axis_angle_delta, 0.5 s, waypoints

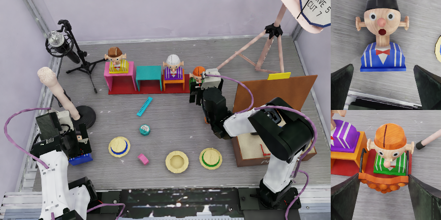R 412 -101 100, 97 14 -20, 13 -99 -5, 68. L 167 362 83, 46 12 -88, 25 -97 0, 86. Camera -167 13 957, 49 3 -87, -2 -100 -4

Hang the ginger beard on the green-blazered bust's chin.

right position: 1.3 -0.2 -0.6; rotation: -0.09 0.16 -0.98 1.2; gripper: 2.7
left position: 0.0 0.0 0.0; gripper: 8.7
